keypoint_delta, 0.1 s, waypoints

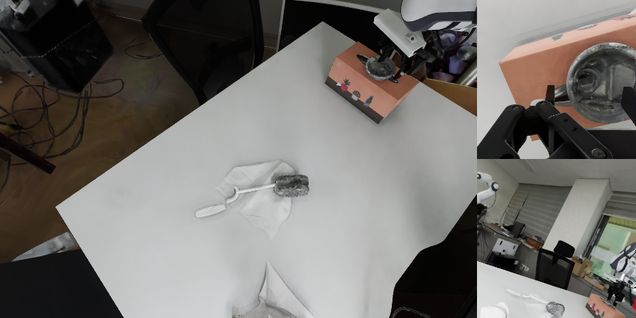R 453 571 589, 2 100 2, -41 -1 91, 71. Camera 722, 0 89 45, 100 0 0

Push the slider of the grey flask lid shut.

R497496506496500498495502488
